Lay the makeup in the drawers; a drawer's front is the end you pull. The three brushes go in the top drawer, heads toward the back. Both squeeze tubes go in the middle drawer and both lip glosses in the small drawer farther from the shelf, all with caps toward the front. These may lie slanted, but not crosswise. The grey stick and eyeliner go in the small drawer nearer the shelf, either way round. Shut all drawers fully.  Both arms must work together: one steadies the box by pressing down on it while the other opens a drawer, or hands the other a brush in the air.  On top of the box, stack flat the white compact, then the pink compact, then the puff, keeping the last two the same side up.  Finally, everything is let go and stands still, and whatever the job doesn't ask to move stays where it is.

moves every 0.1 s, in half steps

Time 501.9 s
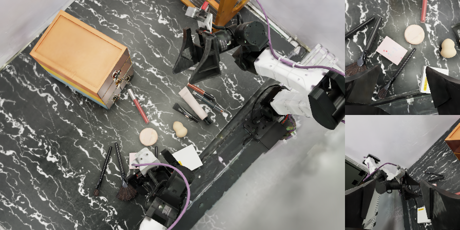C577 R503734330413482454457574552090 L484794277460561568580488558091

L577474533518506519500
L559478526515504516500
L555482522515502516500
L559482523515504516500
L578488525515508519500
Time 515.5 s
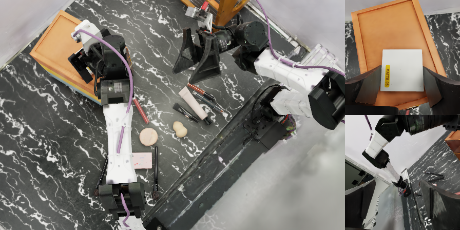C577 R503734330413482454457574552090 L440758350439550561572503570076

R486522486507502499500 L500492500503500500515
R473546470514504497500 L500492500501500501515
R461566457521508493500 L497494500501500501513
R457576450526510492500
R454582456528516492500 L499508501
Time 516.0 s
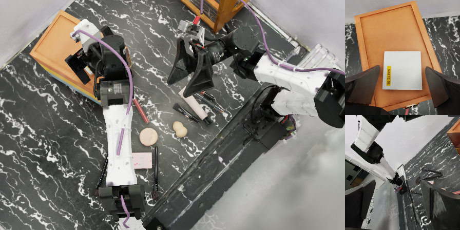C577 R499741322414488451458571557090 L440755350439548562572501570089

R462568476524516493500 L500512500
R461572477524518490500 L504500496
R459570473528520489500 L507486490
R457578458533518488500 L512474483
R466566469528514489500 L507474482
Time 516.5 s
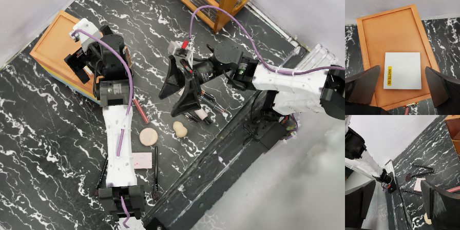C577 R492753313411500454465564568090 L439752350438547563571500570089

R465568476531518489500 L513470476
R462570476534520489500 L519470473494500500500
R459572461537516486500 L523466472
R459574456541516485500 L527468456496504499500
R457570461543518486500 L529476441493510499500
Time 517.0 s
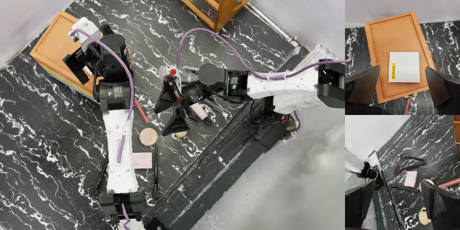C577 R487768304410518460476554580090 L441744346438546564572500570089

R457550470541518491500 L526486435492512497500
R454536470541518493500 L522516428490520496500
R454530470542518495500 L521550430487528496500
R455526468540516495500 L518576435483530494500
R458528468538516493500 L512578446489532494500
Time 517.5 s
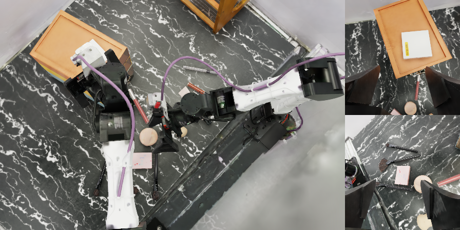C577 R482780294412536471485537592090 L444745330444549567578502563089

R461528471537516495500 L505572453494534494500
R461526471537516495500 L503578449494536494500
R471512478528512497500 L507560468497530494500
R471514478528512497500 L503558477499532496500
R469518477528512497500 L499566479499532496500
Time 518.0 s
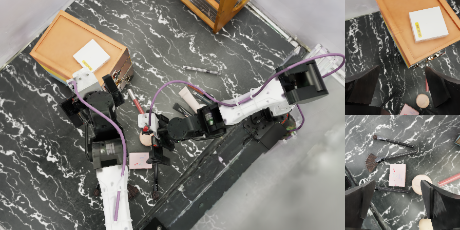C577 R477789289414548483492520598090 L442753319454550573585502552089

R464528463533512496500 L489588466494536494500
R472522469527508496500 L492576472493528496500
R478526477523508497500 L490570479496530496500
R479526484520508500500 L492570483499534496500
R475534480520508500500 L486586472499538496500
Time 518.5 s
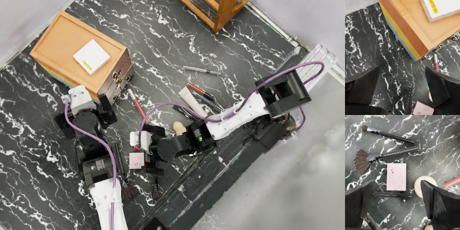C577 R474798284417556494497506600090 L436765311464553577591502542089

R478524477516506502500 L489574477497530494500
R480514483511504506500 L492572480499532496500
R482502490504504510500 L495568483501536496500
R480500491501502513500 L490584473500538494500
R480498488500502514500 L490574476497530494500
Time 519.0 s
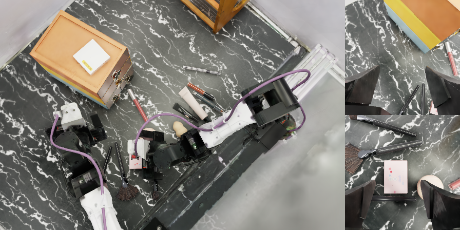C577 R473806282419559499498500600090 L429776303472554579595502532089

R483492488498500513500 L495572477499532496500
R487488490500500511500 L499570482501534496500
R492486491500500511500 L499582479500536494500
R493488493500500508500 L497584475497532491500
R493488493500500508500 L509568489497528491500
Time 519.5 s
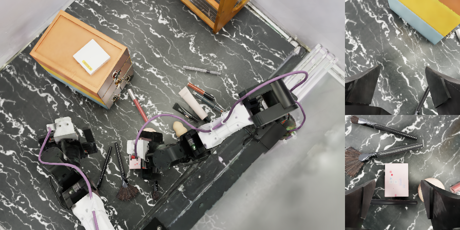C577 R472806282418557499499500600090 L423784297479553582597504522089

R496492493501500507500 L517564495497526491500
R497494494 L518560493499524490500
L516564490497522489500
L516566487496518487500
L517564489495518486500
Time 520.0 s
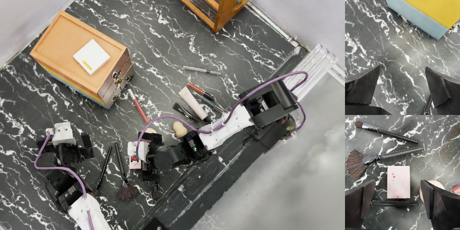C577 R471804281416554499498500600090 L421787296484551584599505515089

L521560490495518486500
R501504501 L521558490495518486500
L520560489495516486500
R501504501 L523556489495514486500
L526554492496514484500
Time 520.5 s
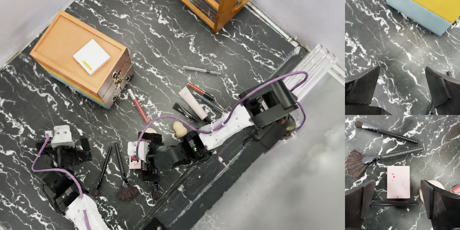C577 R471804281416554499498500600090 L420789294486552585599506512089

L528550495496512484500
L527548496496512484500
L527548496495510483500
L527548496495510483500
L526544495495508486500
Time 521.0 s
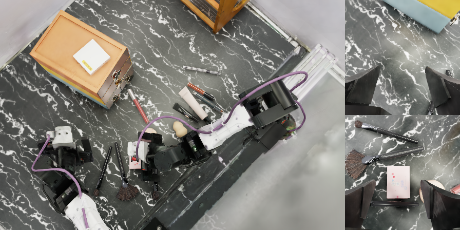C577 R471805281416554499498500600090 L421794294491553584600503509089

L518526496496506490500
L510506499
L503496503
L500496503
L499496501
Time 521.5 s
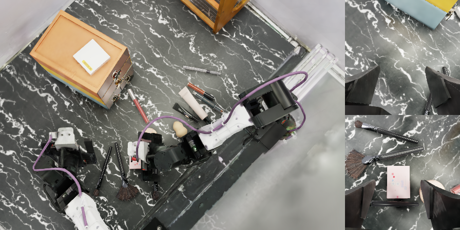C577 R471805281416554499498500600090 L424796294495554584600499507089

L497496500
L497496500
hold
L499496501
L499496501
L496496501
L496494501
L496494501
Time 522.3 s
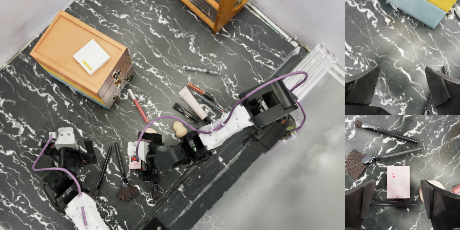C577 R471805281416554499498500600090 L424796294495554584600499507089

L497496503
hold
hold
hold
R500506500500498500482
R500512497500498500482
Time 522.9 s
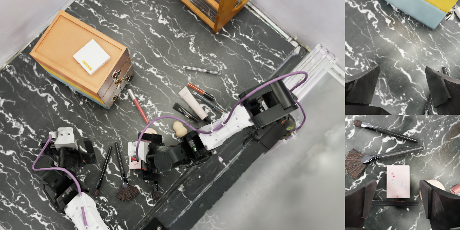C577 R472805281416555499498499600080 L423796294495554584600499507089

R499512496500496500487
R496512493
R493508493496496504500
R492502491497496506500
R490502490496496507500
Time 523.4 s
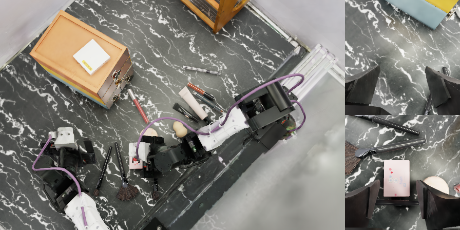C577 R473810282418557499498498600073 L423796294494554584600500507089

R489500489496496507500
R487498490494498508500
R487500490496498507500
R487502490496498507500
R487498490494498508500
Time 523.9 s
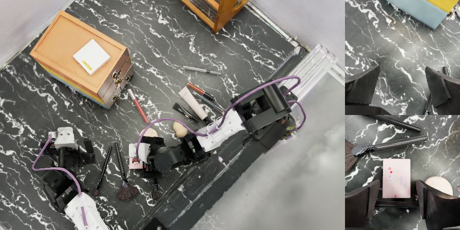C577 R473813281418557499498498600073 L423796294494554584600500507089

R489500491494498508500
R489504491496498507500
R490504493496498507500
R493510493497498506500
R500500500500500500500
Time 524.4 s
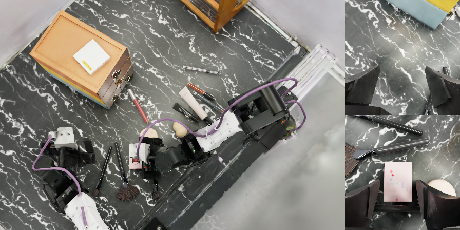C577 R472813281416554498498500600073 L423796294494554584600500507089

R500500500
hold
hold
R501500501501500499466
R501500501501500499466
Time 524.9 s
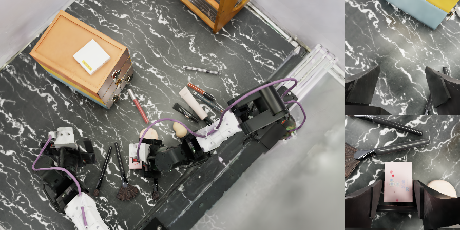C577 R472813281416554498498500600058 L423796294494554584600500507089

R501500501501500499475
R501500501501500499489
R501500501501500499489
R501500501501500499489
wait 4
R501470501
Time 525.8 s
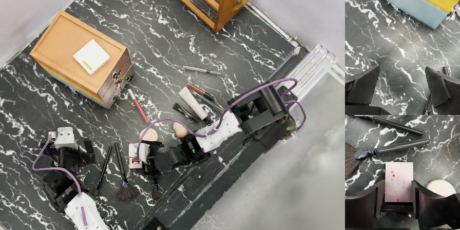C577 R472813281416555498498500600051 L423796294494554584600500507089

R501442501
R501416501500498500490
R494394497497498506490
R482400490493498513490
R478420486490498515490
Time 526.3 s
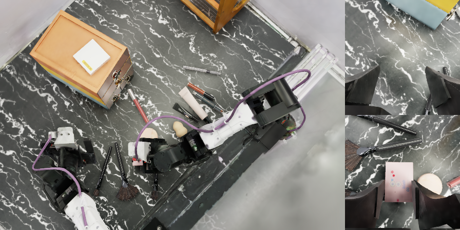C577 R475805282420560500497496600051 L423796294494554584600500507089

R478448486491498514490
R480462486491498514490
R476458484490498515490
R473456481488498517490
R473456481488498517490
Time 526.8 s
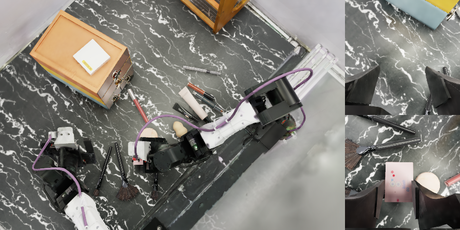C577 R475804283421561500497495600051 L423796294494554584600500507089

R473456481490498518490
R476460484491498517490
R480470488493500513490
R487482493496500507490
R494496497
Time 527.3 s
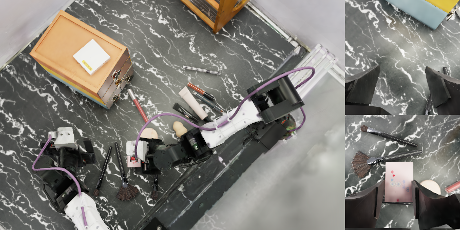C577 R472798280416555497496499600051 L423796294494554584600500507089

hold
R504508501
R504508501
R504508501
R504508504
R504508504
R504508501
R504508501
R504508501
R504508504
R504508501
R504508501
R504508501
R500480506501504496490
R494452508503508494490
R480408517503514494490
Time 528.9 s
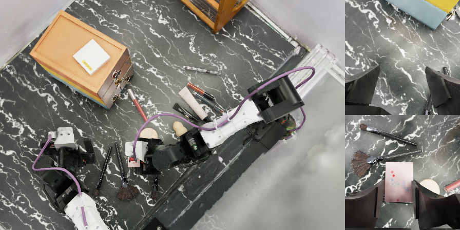C577 R471797280418557498497498600051 L423796294494554584600500507089

R466366522501520499490
R458350543501524501490
R460356562503526500490
R462380582504526496490
R464396592506526492490
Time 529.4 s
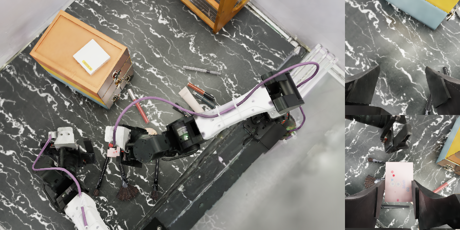C577 R460768287415553506508501600051 L423796294494554584600500507089

R464412600506526489490
R461430603507524487490
R469464597507520485490
R478482589506516483490
R485490579506512483490
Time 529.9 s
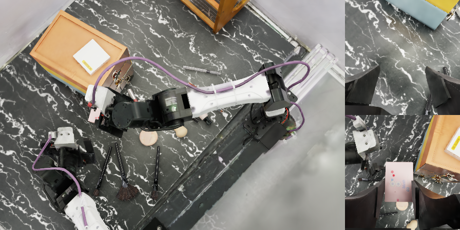C577 R451751308417553520524501597051 L423796294494554584600500507089

R490496549504506487490
R490494547504504490490
R488494554503504492490
R479486570501506493490
R482490559503506494490
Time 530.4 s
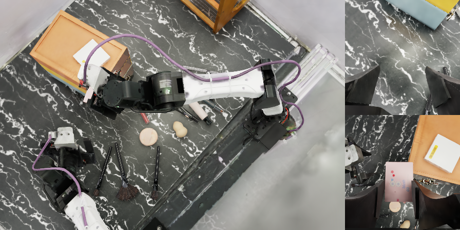C577 R448745320420554525530501595051 L423796294494554584600500507089

R482494562503506494490
R485500559503504494490
R479496568503504494490
R482500554
R481502563501504496490
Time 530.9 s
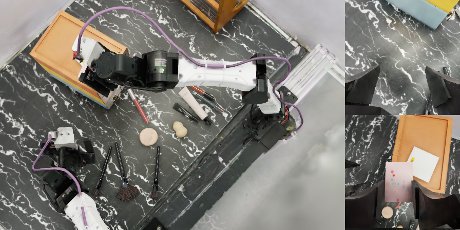C577 R445742334422554531537500593051 L423796294494554584600500507089

R481508563501502496490
R474508570501500496490
R469518572501500496490
R471528568
R475536552500498494490
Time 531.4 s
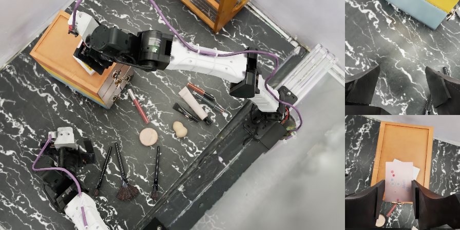C577 R442743349423554534541500591051 L423796294494554584600500507089

R483540525
R483536503
R485534493
R487530493
R489508494504496507490
